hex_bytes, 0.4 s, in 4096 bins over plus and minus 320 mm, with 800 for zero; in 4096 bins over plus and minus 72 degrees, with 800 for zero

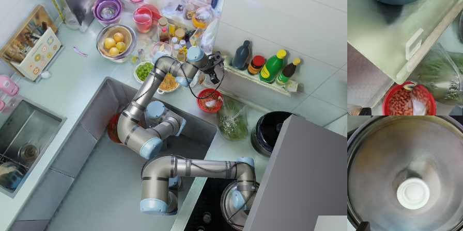R 410 1489 58, 0 100 0, -77 0 -64, 88. L 239 1391 749, 48 87 10, 22 -1 -97, 88. Camera 1824, 0 94 34, 100 0 0

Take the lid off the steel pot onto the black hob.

8167F3943800800800000800800800800800800000
